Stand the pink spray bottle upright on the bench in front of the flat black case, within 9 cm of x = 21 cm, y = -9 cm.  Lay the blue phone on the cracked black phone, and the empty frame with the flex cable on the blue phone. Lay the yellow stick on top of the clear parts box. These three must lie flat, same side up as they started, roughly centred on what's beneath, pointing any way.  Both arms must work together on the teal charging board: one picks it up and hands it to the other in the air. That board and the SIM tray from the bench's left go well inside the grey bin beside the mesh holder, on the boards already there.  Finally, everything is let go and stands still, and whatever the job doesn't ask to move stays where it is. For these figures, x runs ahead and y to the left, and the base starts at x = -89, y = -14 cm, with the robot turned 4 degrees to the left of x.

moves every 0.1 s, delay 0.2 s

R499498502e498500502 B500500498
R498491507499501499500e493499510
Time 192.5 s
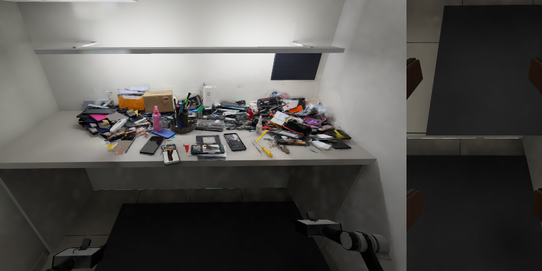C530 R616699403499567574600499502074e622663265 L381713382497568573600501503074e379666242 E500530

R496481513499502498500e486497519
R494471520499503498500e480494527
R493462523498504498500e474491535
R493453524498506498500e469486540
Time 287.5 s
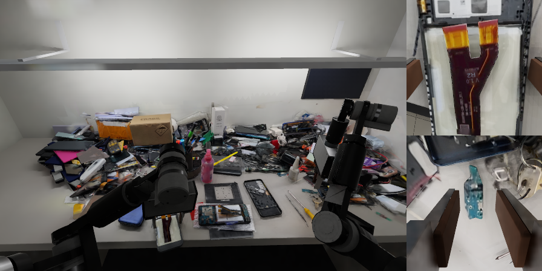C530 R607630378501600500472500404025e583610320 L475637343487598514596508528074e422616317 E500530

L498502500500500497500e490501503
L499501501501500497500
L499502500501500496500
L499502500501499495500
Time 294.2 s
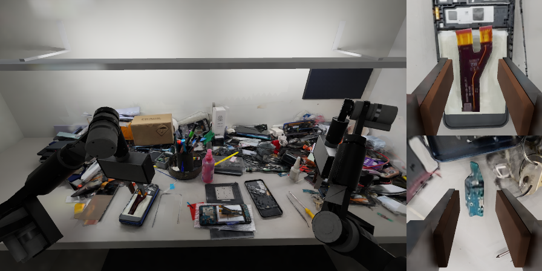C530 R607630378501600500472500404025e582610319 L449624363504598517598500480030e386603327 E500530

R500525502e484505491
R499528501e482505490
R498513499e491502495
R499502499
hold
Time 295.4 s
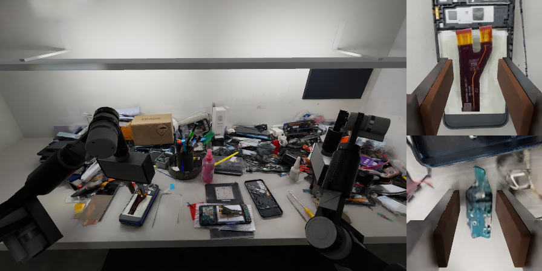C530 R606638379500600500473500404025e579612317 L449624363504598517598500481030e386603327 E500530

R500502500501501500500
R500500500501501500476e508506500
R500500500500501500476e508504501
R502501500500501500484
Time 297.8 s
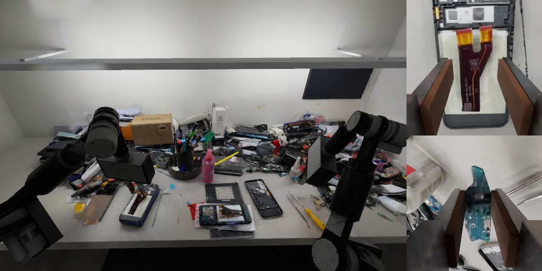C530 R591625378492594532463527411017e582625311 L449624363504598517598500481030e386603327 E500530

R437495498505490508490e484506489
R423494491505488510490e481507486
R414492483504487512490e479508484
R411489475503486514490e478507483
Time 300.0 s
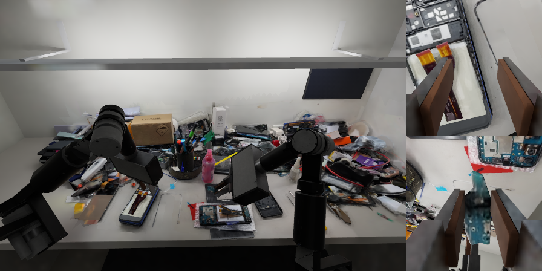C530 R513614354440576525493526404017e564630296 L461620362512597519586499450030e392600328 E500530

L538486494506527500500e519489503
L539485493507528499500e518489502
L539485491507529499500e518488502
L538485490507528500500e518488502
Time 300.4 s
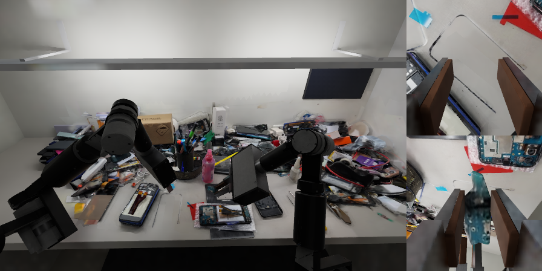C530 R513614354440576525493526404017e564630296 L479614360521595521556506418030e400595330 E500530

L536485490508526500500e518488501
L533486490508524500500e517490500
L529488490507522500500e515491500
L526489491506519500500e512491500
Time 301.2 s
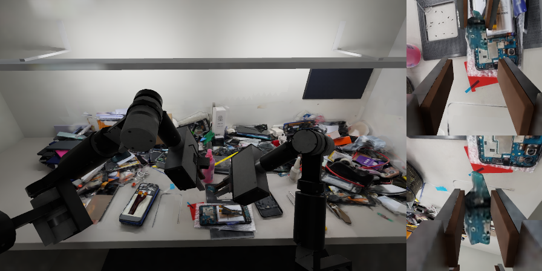C530 R513614354440576525493526404017e564630296 L504603353536591521494524403030e411588330 E500530

hold
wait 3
L504508502e505509497
L510523506500499499500e513527491
L510525505e513529490
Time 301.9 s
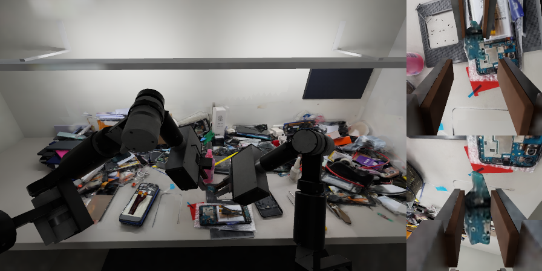C530 R513614354440576525493526404017e564630296 L506604353536591522493526404030e413589330 E500530

L505513501e507513495
L501503500
hold
hold
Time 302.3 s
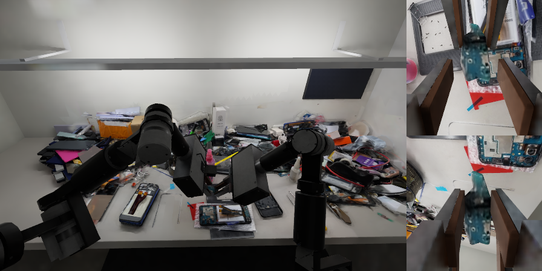C530 R513614354440576525493526404017e564630296 L508611354537591522494526404030e416596327 E500530

hold
L500500500501499500495
L500500500501499500495
L500500499500500500492
L500500500500500500492
L500500500500500500492
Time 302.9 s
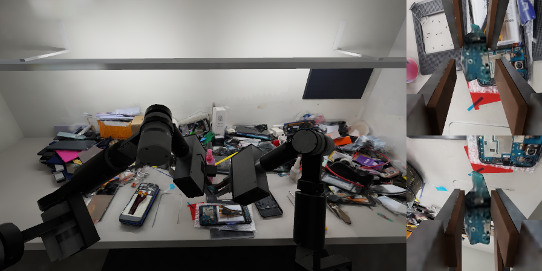C530 R513614354440576525493526404017e564630296 L508611354536590522494526404022e416596327 E500530

L500500500500500500492
L500500500500500500492
L500500500500500500495
L500499500500500500495
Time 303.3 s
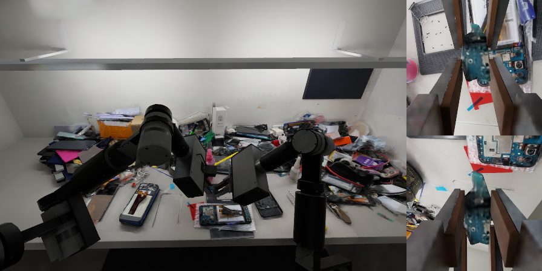C530 R513614354440576525493526404017e564630296 L508611354536590522494526404017e416596327 E500530

L500500500500500500506
hold
hold
hold
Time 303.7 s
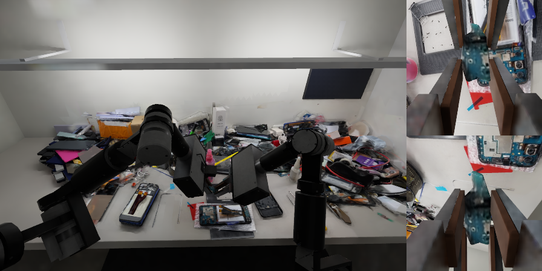C530 R513614354440576525493526404017e564630296 L508611354536590522494526404017e416596327 E500530

R500500500500500500514
R500500500500500500514
R500500500500500500505
hold
hold
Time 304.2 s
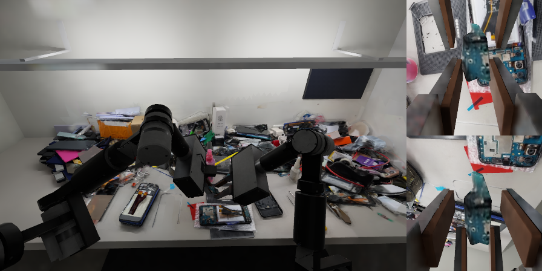C530 R513614354440576525493526404031e564630297 L508611354536590522494526404017e416596327 E500530

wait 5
R511489497e504495507
R533470490e510485521
R535468489e512483522
R516485497e506492510
R503497501
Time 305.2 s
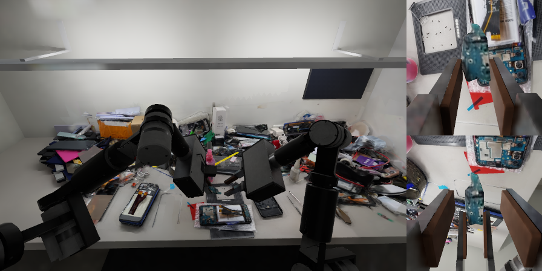C530 R524605351440576524493526404031e566627301 L508611354536590522494526404018e416596327 E500530

hold
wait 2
L493501510500495498500e493503501
L474505535500482493500e473512502
L450509561500468487500e452522500
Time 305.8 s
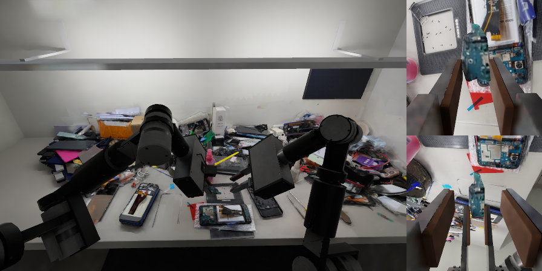C530 R525604351440576525493526404031e568625303 L507611356537590524498526404018e412598327 E500530

L430510574501461484500e438527497
L420508571502462484500e436525492
L426505556503469487500e445519490
L451503532502481492500e466511492
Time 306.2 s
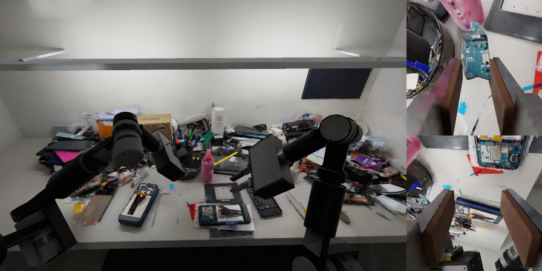C530 R525604351440576525493526404031e567625303 L479614386538580547555521419018e393606326 E500530

L481501511501493497500e488504497
L497501502
hold
hold
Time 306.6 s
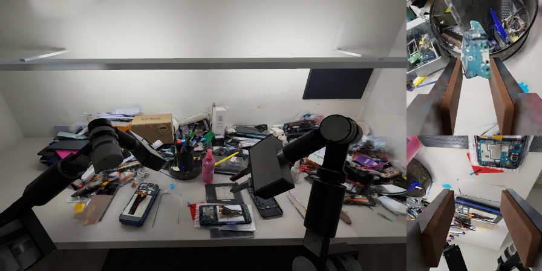C530 R525604351440576525493526404031e567625303 L466614394535576555569519430018e381611323 E500530

hold
L497501505500497498500e498503499
L489503517502488491500e492512493
L480505528505480484500e485523486
L475506529507478482500e483527482
L476505523506481484500e484524483
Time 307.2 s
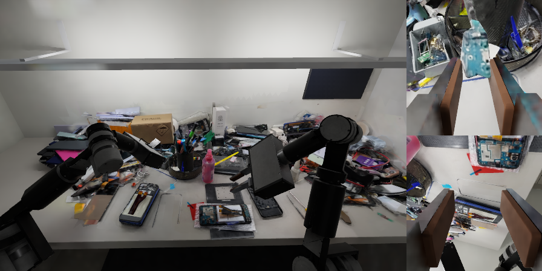C530 R525604351440576525493526404031e567625303 L462615401535568564582511444018e378615320 E500530

L484504513504489490500e490515488
L493502504501497497500e496506495
L498501500
hold
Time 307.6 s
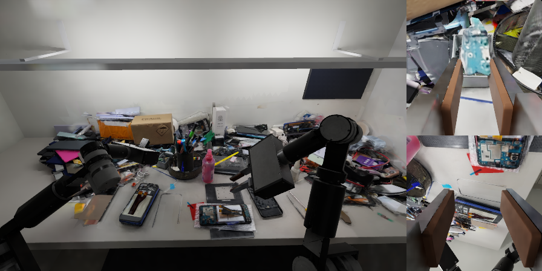C530 R525604351440576525493526404031e567625303 L454616407532559574592500461017e374623315 E500530

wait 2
L507510509e502499501
L518529524e505497503
L516532524e504497503
L506516510e501498501
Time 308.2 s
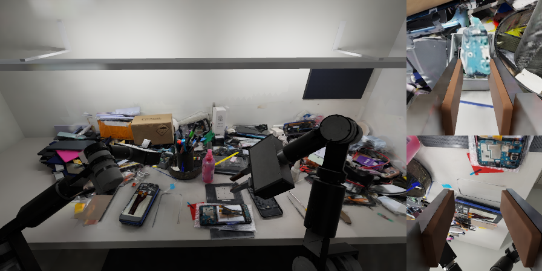C530 R525604351440576525493526404031e567625303 L458623413533558574592499460017e374623315 E500530

L501503501
hold
hold
hold
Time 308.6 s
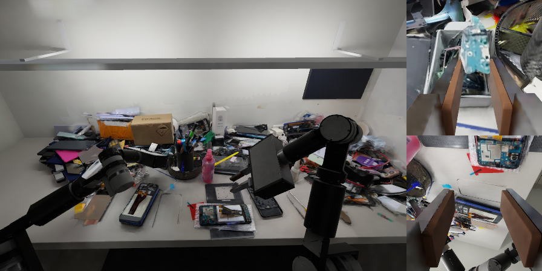C530 R525604351440576525493526404031e567625303 L460626415532559574592500460017e375622316 E500530

L499500500500499500514
L500500500500499500509
hold
hold
hold
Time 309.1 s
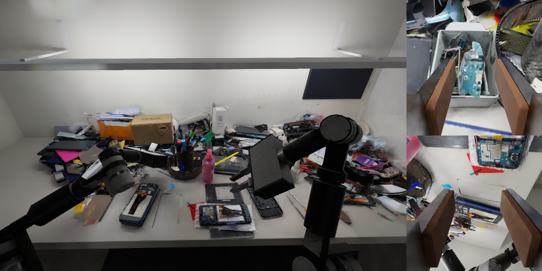C530 R525604351440576525493526404031e567625303 L460626415532559575592500461026e375622316 E500530

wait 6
L494489492e494499499
L483470477e486497499
L481467475e486496499
L492484489e493499499
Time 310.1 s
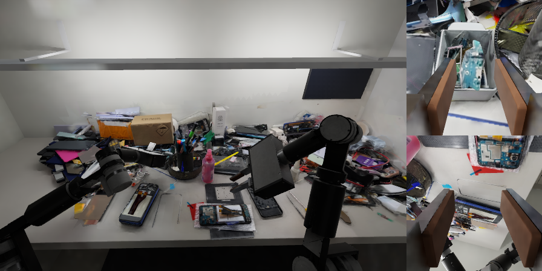C530 R525604351440576525493526404031e567625303 L457620410531559574592500461026e374621316 E500530

L499497499
hold
hold
hold
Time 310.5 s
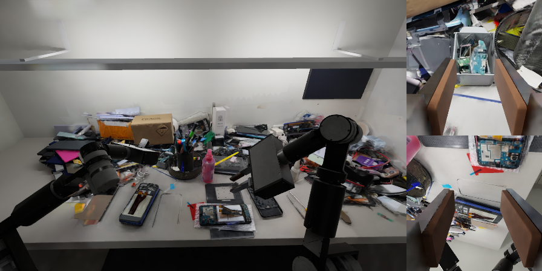C530 R525604351440576525493526404031e567625303 L454616407532559575592500461026e372619317 E500530

L502504503498502502500e500496502
L506514510494505505500e504485510
L509519517489507507500e508473517
L509518518487508507500e511466520
L507511514488508505500e510469517
L504505508492505502500e507479510
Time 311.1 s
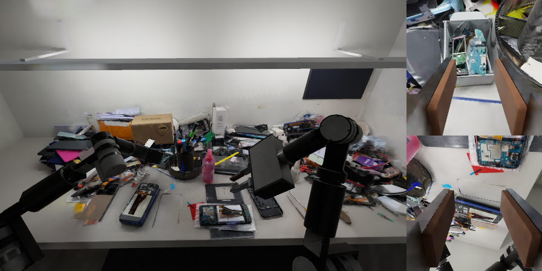C530 R525604351440576525493526404031e567625303 L458625413533572561587501452026e374612321 E500530

L502500504e502492504
hold
hold
hold
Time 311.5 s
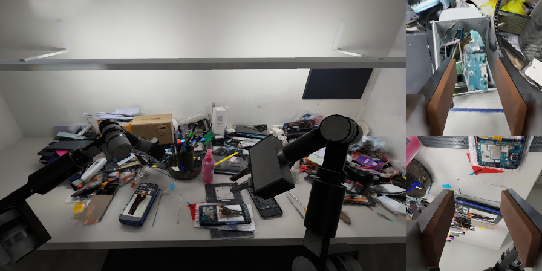C530 R525604351440576525493526404031e567625303 L459626416534577554585499448026e376605325 E500530

hold
L500501500
L501502500
L501502501
L500502501
L500503500501500501500e506508498
L500503500e507509497
L502503500
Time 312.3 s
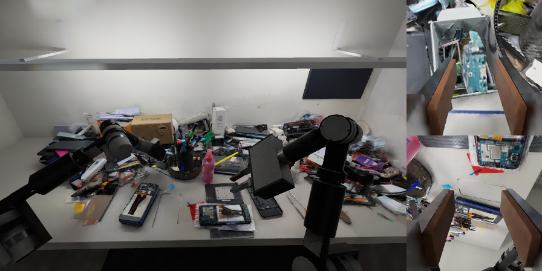C530 R525604351440576525493526404031e567625303 L459627416533577555585500448026e377606325 E500530

L501502501
L500502501
L500503501
L500503500
